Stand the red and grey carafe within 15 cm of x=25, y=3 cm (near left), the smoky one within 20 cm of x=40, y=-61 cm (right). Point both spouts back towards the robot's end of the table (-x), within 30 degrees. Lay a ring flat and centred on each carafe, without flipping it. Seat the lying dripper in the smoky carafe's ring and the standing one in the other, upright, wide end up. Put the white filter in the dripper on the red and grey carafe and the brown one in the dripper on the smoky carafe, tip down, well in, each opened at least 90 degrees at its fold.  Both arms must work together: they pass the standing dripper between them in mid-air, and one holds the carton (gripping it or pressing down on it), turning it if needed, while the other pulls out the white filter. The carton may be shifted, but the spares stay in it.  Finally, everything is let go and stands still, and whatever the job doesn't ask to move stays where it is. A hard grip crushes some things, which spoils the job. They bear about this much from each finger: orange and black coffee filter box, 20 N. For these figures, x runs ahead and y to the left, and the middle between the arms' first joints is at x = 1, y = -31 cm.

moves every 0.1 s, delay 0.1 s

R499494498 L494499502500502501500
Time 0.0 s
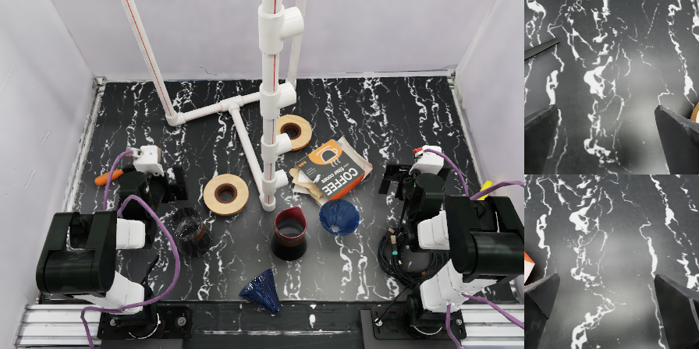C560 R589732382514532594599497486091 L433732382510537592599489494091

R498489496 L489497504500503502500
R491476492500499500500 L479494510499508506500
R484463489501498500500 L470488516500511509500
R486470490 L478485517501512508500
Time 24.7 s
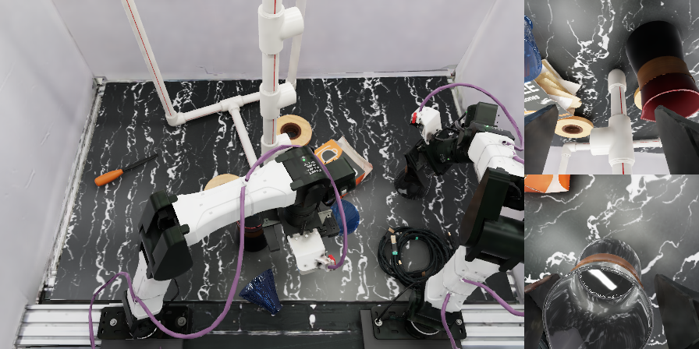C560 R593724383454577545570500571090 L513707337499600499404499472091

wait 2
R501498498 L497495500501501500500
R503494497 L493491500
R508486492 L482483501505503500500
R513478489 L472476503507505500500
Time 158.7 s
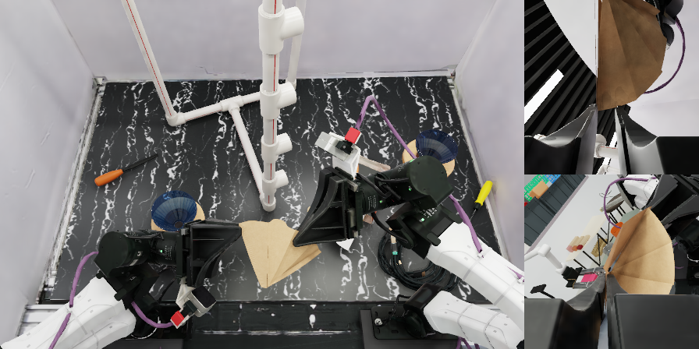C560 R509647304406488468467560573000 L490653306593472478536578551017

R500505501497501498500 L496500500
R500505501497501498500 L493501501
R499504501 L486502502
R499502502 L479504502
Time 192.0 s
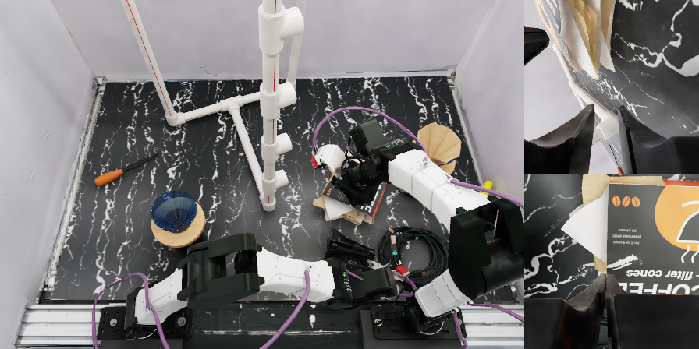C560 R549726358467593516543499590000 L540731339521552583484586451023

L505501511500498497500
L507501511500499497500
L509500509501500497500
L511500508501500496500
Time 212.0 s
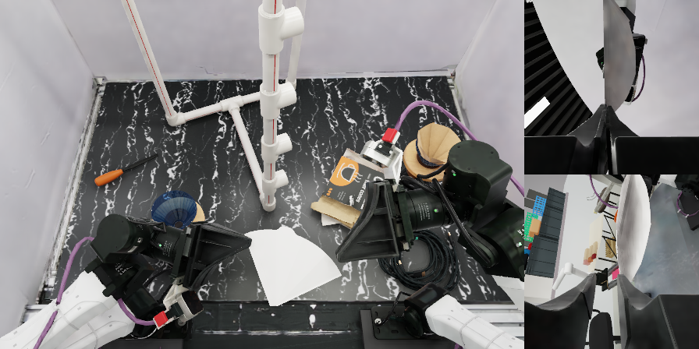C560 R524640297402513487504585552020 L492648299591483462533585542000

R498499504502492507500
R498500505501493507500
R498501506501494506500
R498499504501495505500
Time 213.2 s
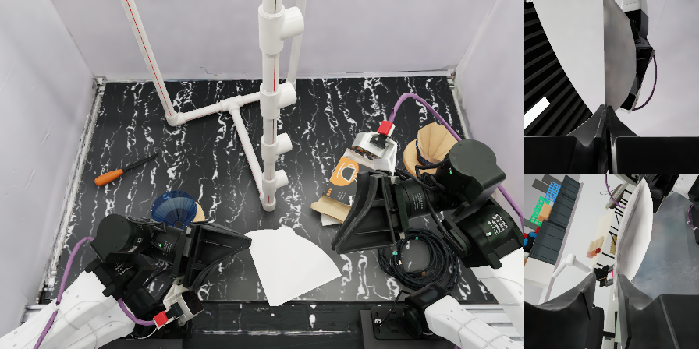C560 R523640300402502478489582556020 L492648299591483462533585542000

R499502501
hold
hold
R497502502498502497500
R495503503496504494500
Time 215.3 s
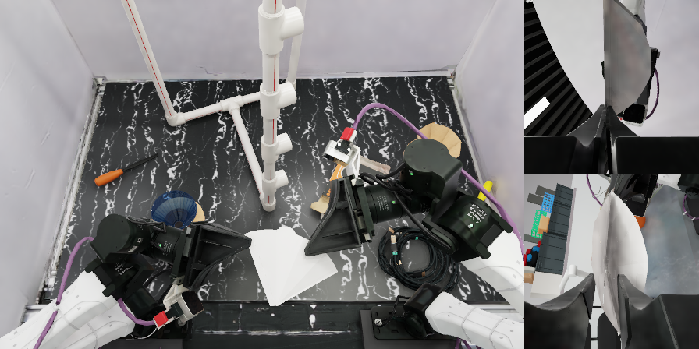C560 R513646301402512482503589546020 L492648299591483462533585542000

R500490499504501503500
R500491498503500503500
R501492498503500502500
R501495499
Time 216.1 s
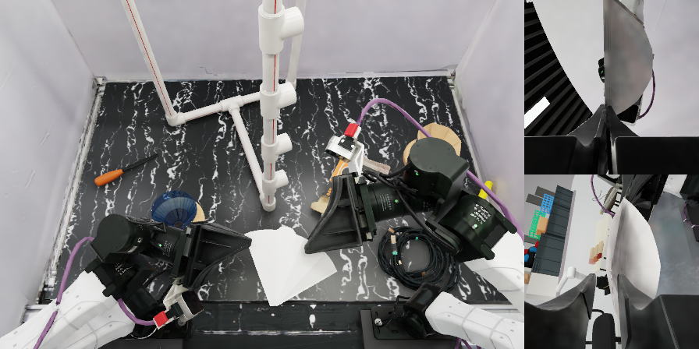C560 R513643301402510483500587549020 L492648299591483462533585542000

R501503500
R500503499
R501502499
R500502499
R500502500
R500502500
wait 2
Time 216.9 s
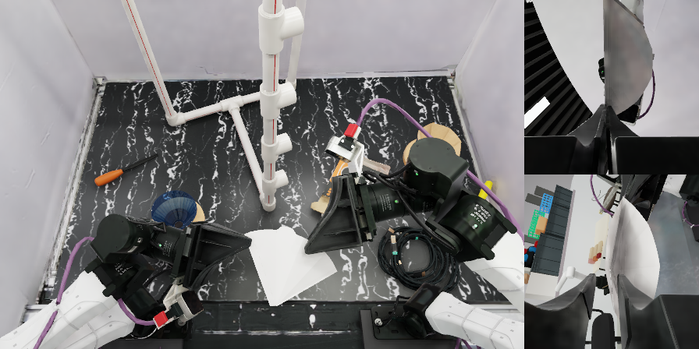C560 R513643301402510483501587550020 L492648299591483462533585542000

hold
R500501500499500500479
R500501500499500500479
R500501500499500500488
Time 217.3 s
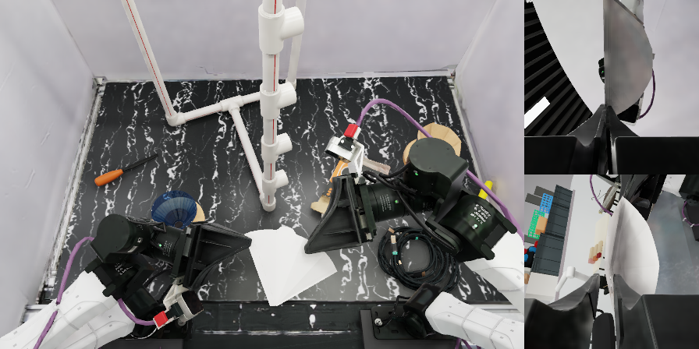C560 R513643300402511483501587549000 L492648300591483462533585541000

hold
hold
hold
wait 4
R500502501500499503500
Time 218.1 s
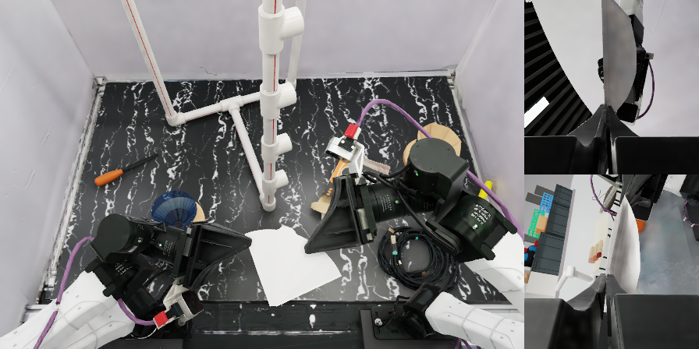C560 R513643300402510483501587550000 L492648300591483462533585541000

R500502501501497505500
R500503501502494510500
R499502502503492514500
R499502502503490517500
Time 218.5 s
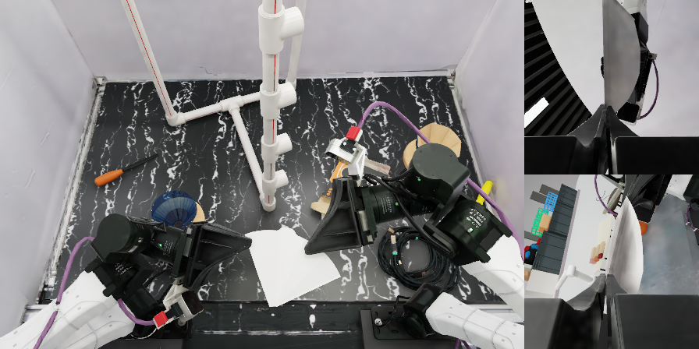C560 R513644300402505481494586551000 L493649299591484462533585541000

R499500501504489519500
R500498501505488520500 L499497500
R500498500505488520500 L499497500
R500497500504489517500 L499498500
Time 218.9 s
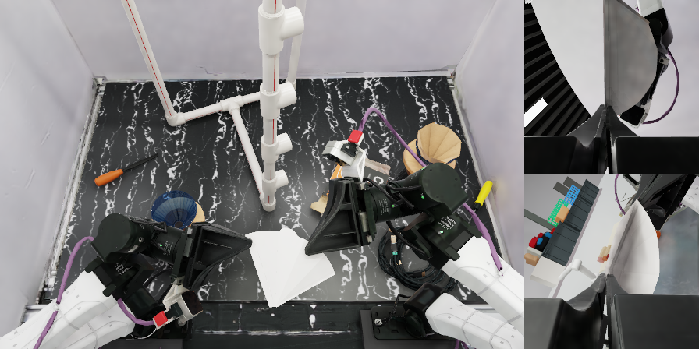C560 R514645301406486470471579553000 L493649299591484461533585541000

R500497500503491514500 L500498500
R501498500501495508500
R501498499499497504500
L500501502499499500518
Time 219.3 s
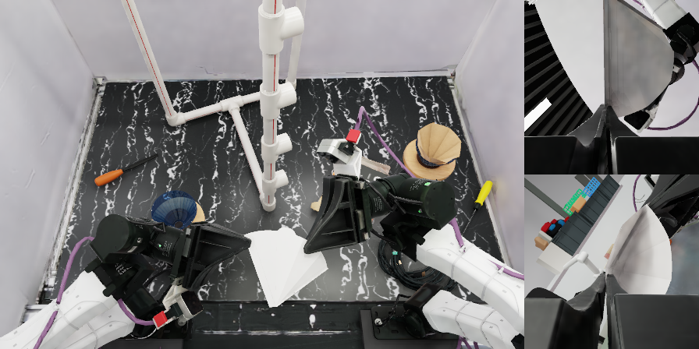C560 R513645301410477463459573554000 L492648299591483461534584542000

L500501502499499500518
L500501502499499500516
R498501503
R498502503
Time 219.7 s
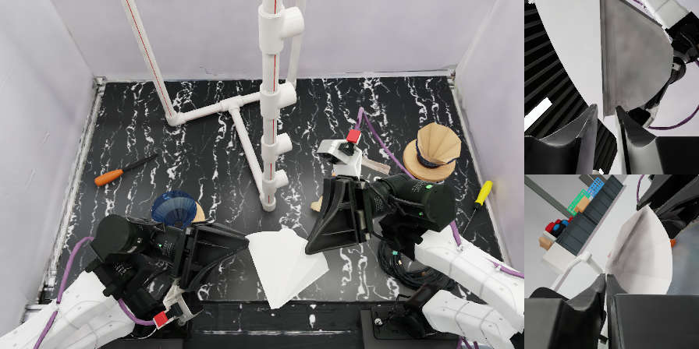C560 R514645301410476463458574552000 L492648299591483462534584542017

R498502503
R499501502
L497502501
L494503502
L488503505
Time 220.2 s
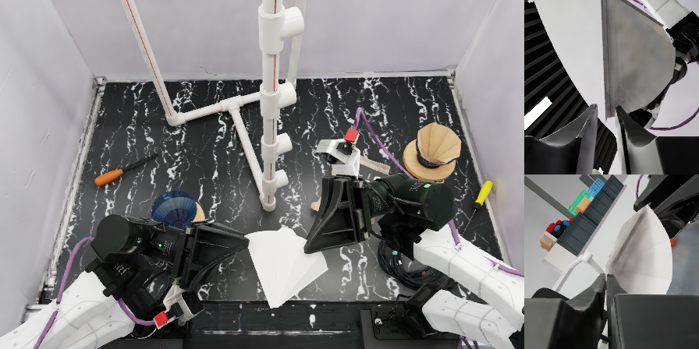C560 R513645301410476463458575551000 L492648300591482462534584542017

L482504507499500500500
L477502510499497498500
L475499510499495496500
L475494513499491494500
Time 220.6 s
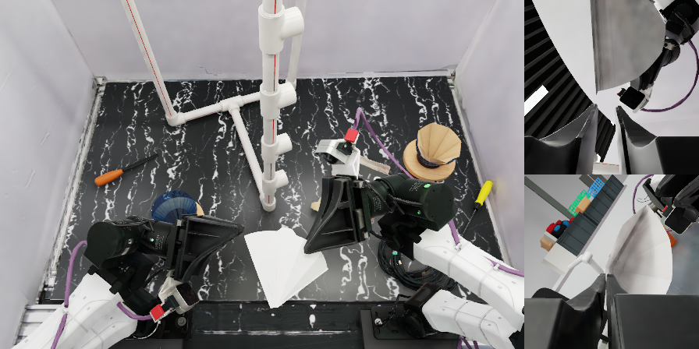C560 R513645301410476463459575551000 L488649306593480470532585542017

L476491516498488492500
L477491521496485491500
L477491526495483489500
L474490532493480487500
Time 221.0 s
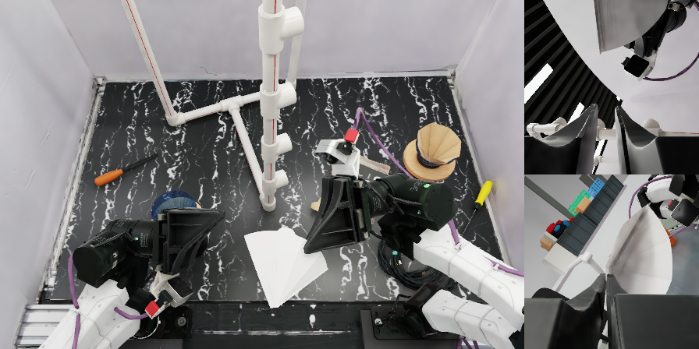C560 R513645301410476463459575551000 L481647311595473483532583547017

L472489535492478486500
L469490537492477485500
L467490537492477485500
L464492538492477485506
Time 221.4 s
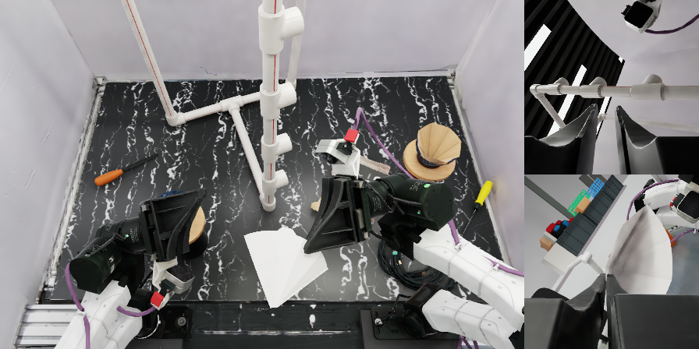C560 R513645301410476463459575552000 L472645322592461508530581550017

L461492538492477484506
L459493537492478484510
L458494538492478484507
L468497530492484487505
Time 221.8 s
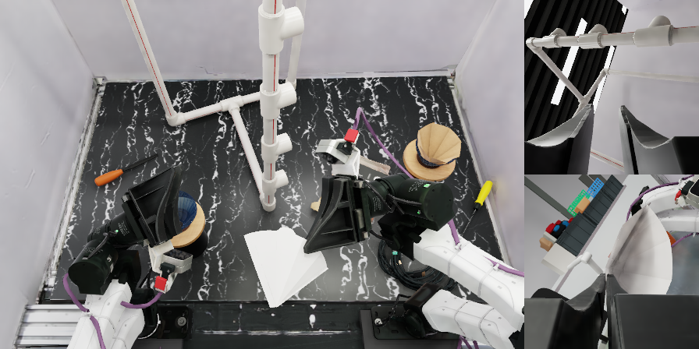C560 R513645301410476463459575552000 L462642332582451530528579554028

R502500501 L467498529492484487507
R503501502 L464498529492484487506
R503501501 L467501527492485489500
R500502502503500500500 L463502530492484488506
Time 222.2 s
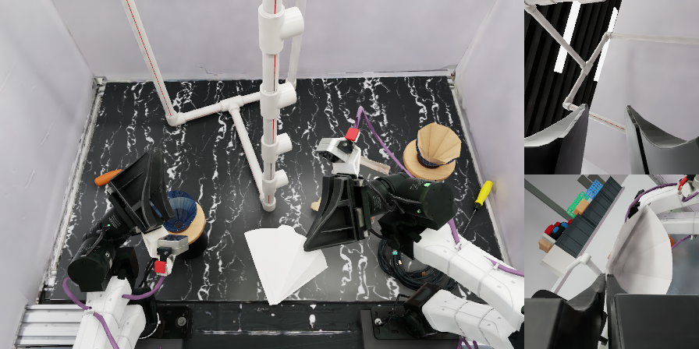C560 R513646303410476465460575552000 L453640338570444544528578556034

R498502503505500500500 L461501530492484487506
R497502504506500500500 L464501527493485489505
R488503508510501499500 L461501527493484488507
R479502511514502498500 L459499526494484488506
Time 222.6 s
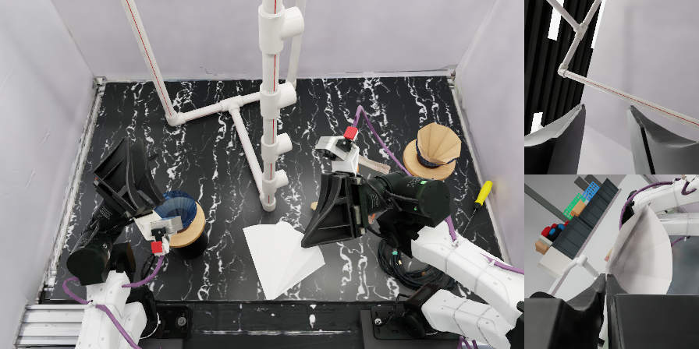C560 R512648305409477466461575554000 L444641345558441556527579555041

R478500510515501499500 L462498523494485489500
R470500510518502498500 L458497524494484489507
R464503512519503497500 L458493522495484489506
R464502511519504497500 L460490518497485490505
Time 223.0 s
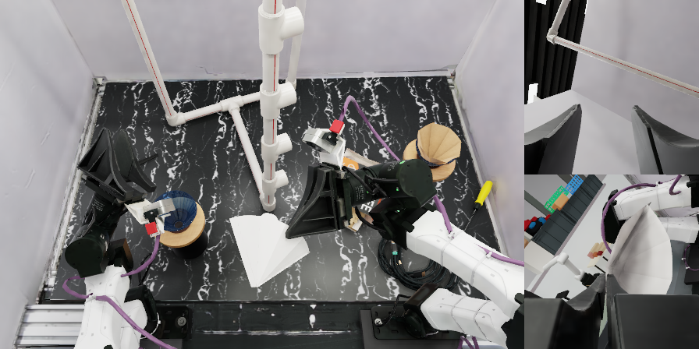C560 R504649309407485465465568564000 L433643352543440567526580554051

R462503513520506496500 L457491520497484489506
R462506514521507495500 L454493520497483489506
R466505512519506495500 L457492517497484491505
R468504511520506494500 L455492517497483491507
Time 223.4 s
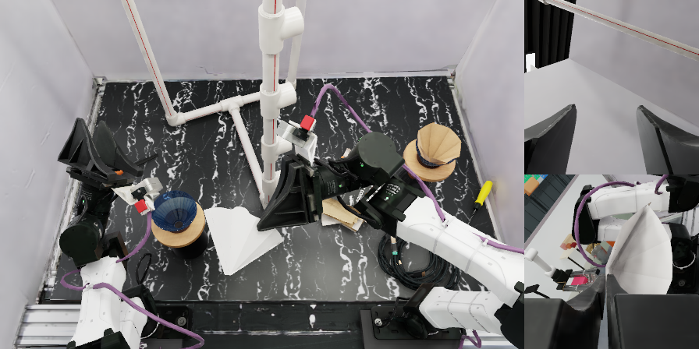C560 R492650313405495468471558577000 L421643359526440576526580554057

R470505510520506493500 L454491515497482491506
R473501507519505494500 L457491514498483492500
R471501507522505492500 L455492514498483492507
R470502508523506491500 L455494514497483492507
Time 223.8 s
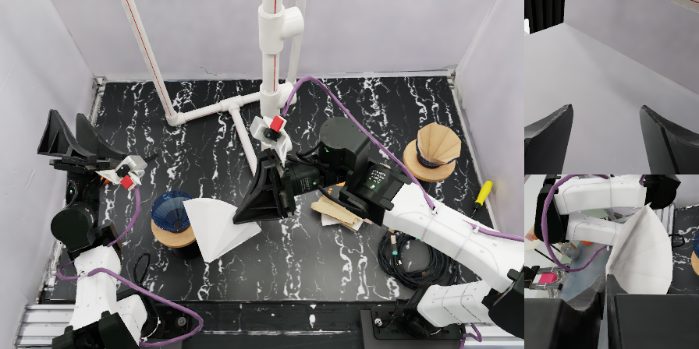C560 R483653317404508474481547586000 L410643364509442581526580554064

R467501510526506489500 L461492511498485494505
R468503510527506488500 L468491508499487496500
R470504511527505487500 L481488502501492499500
R472505511527505487500 L489487499501495501500
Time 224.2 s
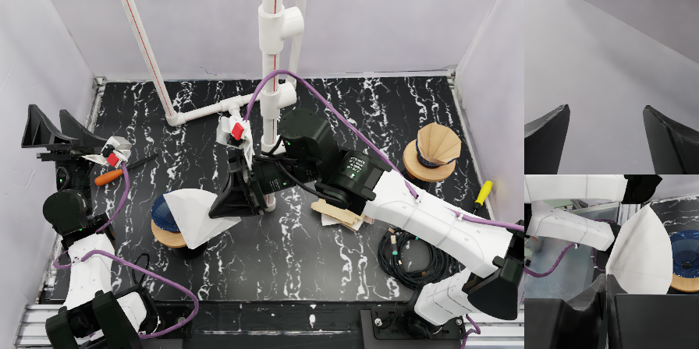C560 R472655320405525484491527596000 L400645368495446584525581553069

R473506511526505486500 L494487498502497502500
R474506511526505486500 L496487498502498502500
R475507512526504486500 L498486498502498503500
R475508513526504486500 L498486498502498503500
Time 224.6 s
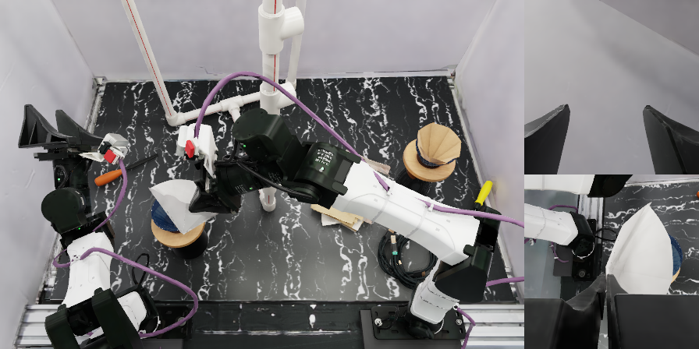C560 R463659324410543497499505600000 L399645368493447584525581553069

R476510513524504487500 L498487498502498503500
R478509512522503489500 L499492498
R482507509518502491500 L500497499
R486502507515502494500
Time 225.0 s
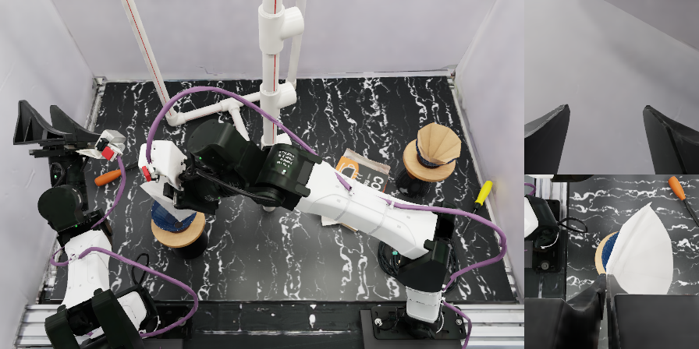C560 R456667328418557510501484599000 L398642368493445583522580555069

R488497505512501497500
R489493502510500499500
R488490500508499500500
R487489498507499501500
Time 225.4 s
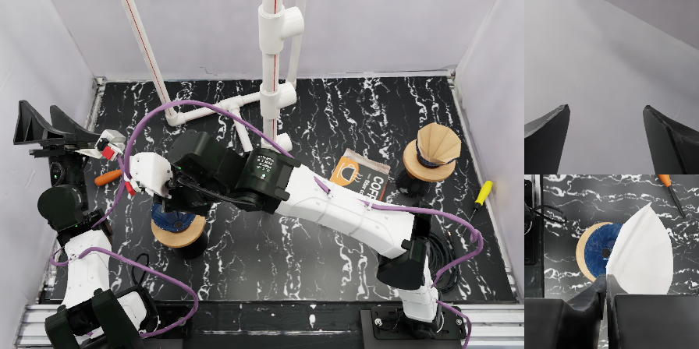C560 R454671331423562518501474597000 L398642368493445583522581555069

R489488496505499503500
R490490495505499503500
R489490495505499503500
R488491496504498503500
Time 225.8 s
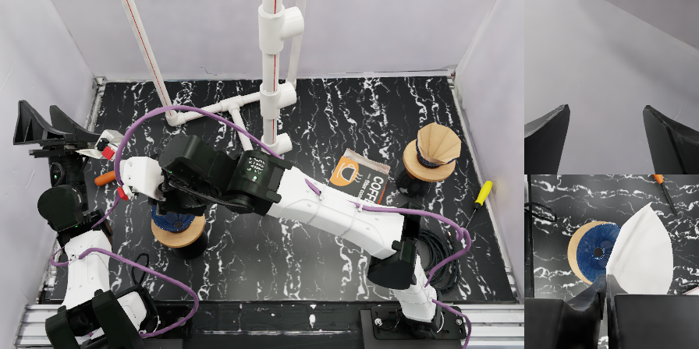C560 R453672332426563522501469595000 L398642368493445583522580555069

R488490495503498503500
R490488494502498504500
R491484493501498506500
R492482492501498507500
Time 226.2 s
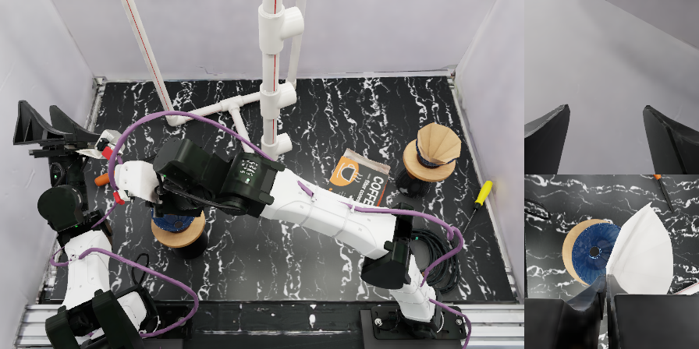C560 R452674333428565523501467594000 L398642368493445583522580555069

R491481492500497507500
R491482491500497507500
R491482492500498507500
R493486494500498505500
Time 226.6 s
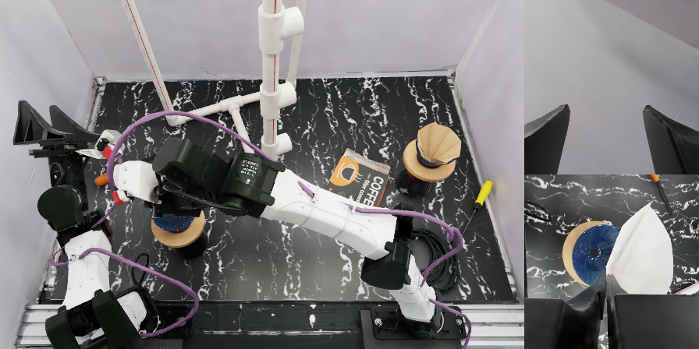C560 R451672332427564523501466594000 L398642368493445583522580555069

R495490497500499504500
R496493500500499504500
R497498500
R499501500
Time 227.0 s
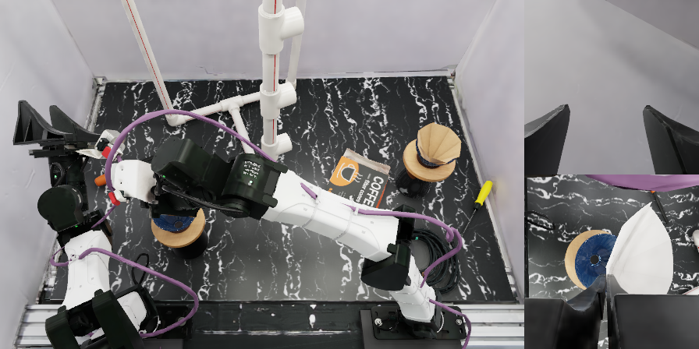C560 R449668331423560523501465594000 L398642368493445583522580555069

R501503500
R502505500
R503504500
R503502499
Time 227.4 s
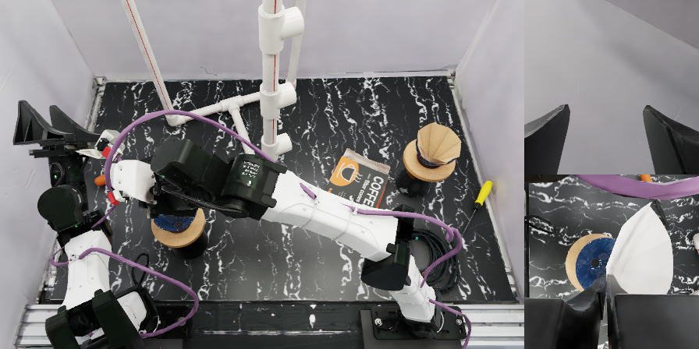C560 R449670331423560522500466594000 L398642368493445583522580555069

R502497499
R502496499
R502495500
R502495500
R502495500
R502496499
R502496500
R501496500
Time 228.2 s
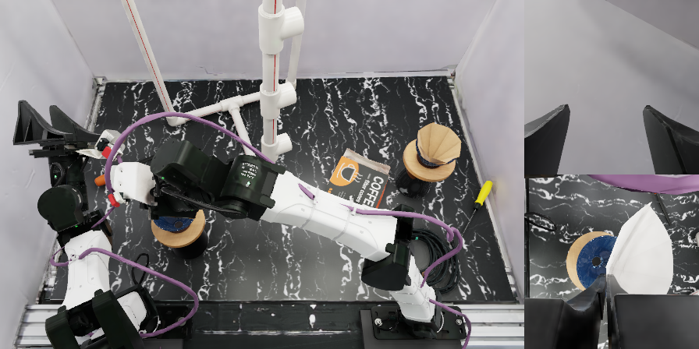C560 R449670331424561522500466594000 L398642368493445583522580555069

hold
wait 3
R500505500499501501500
R500509500499501503500
R501519500498501506500
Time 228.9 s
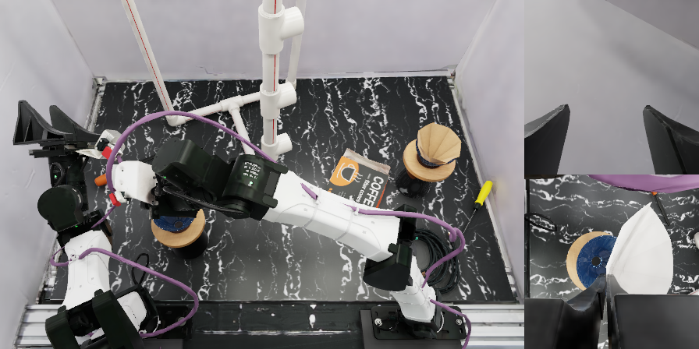C560 R450671331423560522500466594000 L398642368493445583522580555069

R501524499498501511500
R498522500498501514500
R493517502499501516500
R488509504501500514500
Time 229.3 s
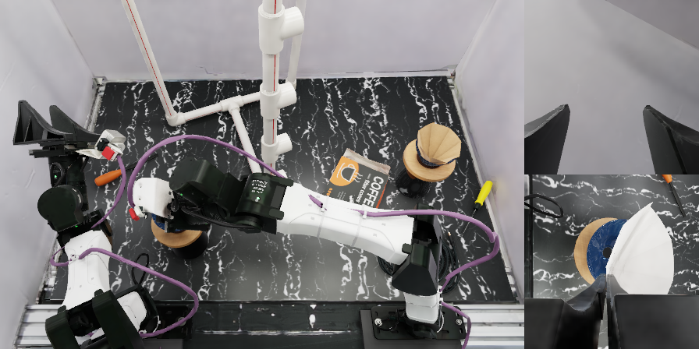C560 R453682329421558521501468595000 L398642368493445583522580555069

R489511504501500510500
R490510502503498505500
R493510500505496502500
R494510497507494499500
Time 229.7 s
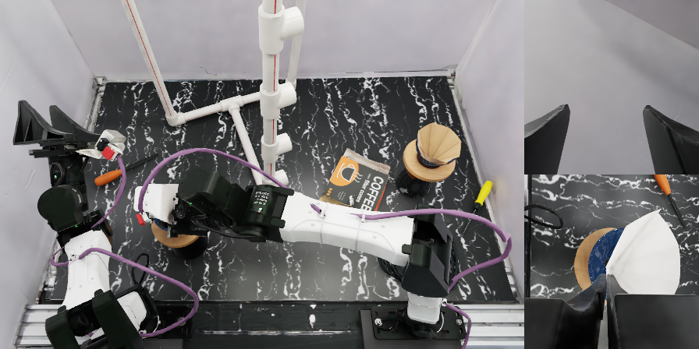C560 R451685329418553521503467594000 L398642368493445583522580555069

R495513495509492496500
R496516495509491494500
R496519494509491493500
R496520495507492494500
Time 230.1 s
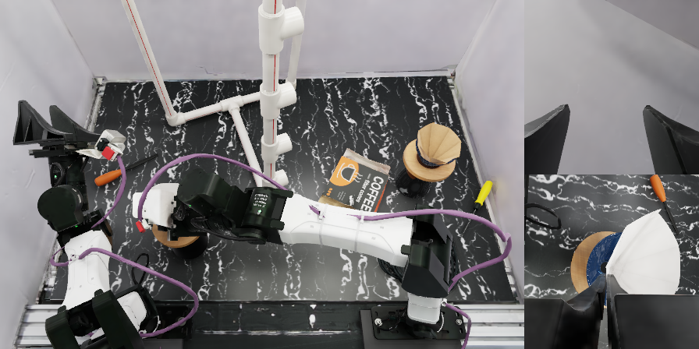C560 R450685328417552520497460592000 L398642368493445583522580555069

R497523496506494493500
R497526497505494493500
R497527497504495493500
R497529498503496493500
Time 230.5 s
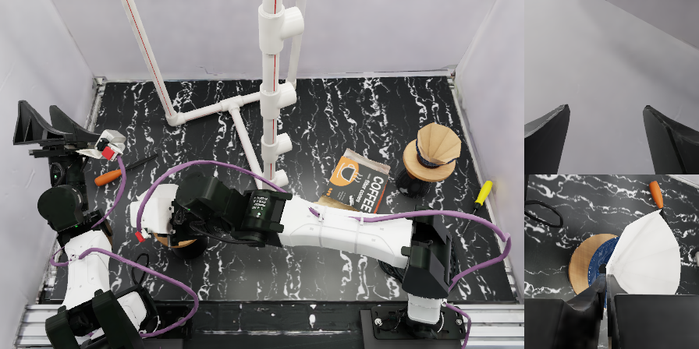C560 R450685328417552519492456589000 L398642368493445583522580555069

R498530498502496493500
R498530498501497493500
R498530498500498493500
R497529498500498493500
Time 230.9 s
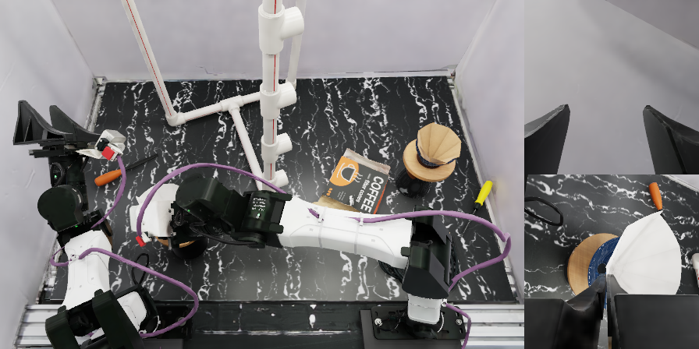C560 R450685327417552518490453588000 L398642368493445583522580555069

R497529498500498494500
R498528499500498494500
R498525499499499494500
R499516500499499496500
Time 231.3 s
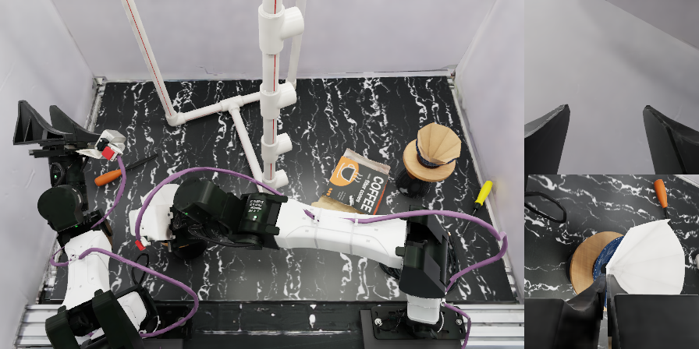C560 R449691327419556517487454588000 L398642368493445583522580555069

R499505500
hold
hold
hold
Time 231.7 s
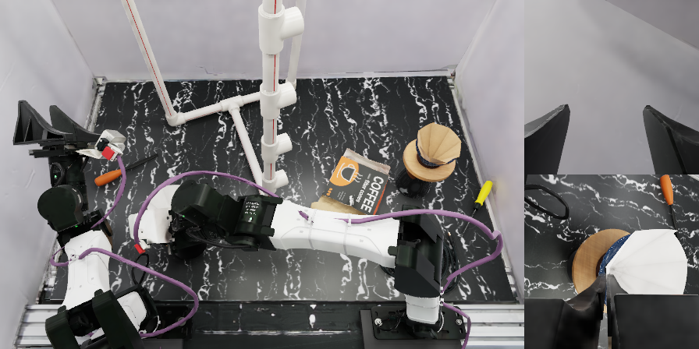C560 R449692327419557517486454588000 L398642368493445583522580555069

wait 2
R501499499
R501498498
R501498498500500500516
R501498499500500500516
R501498499500500500514
R500496500
R500494501
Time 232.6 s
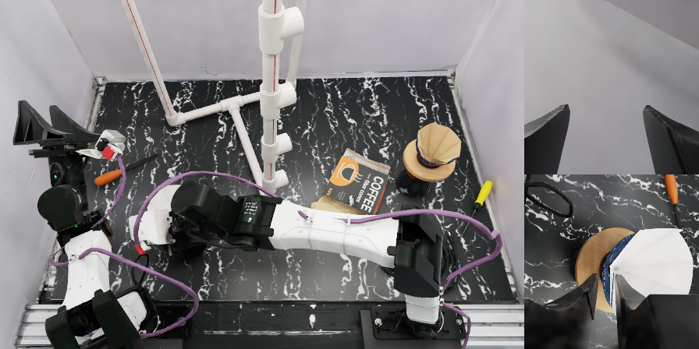C560 R449693327420558516485455588015 L398642368493445583522580555069

R500494501
R500494501
R500494501
R500494501
R500494501
R500494501
R500494501
R500494501
R500495501
R500495501
R500495501
R500495501
R500495501
R499495500
R499495500
R499495500
R499495500
R499495500
R499496500
R499497500
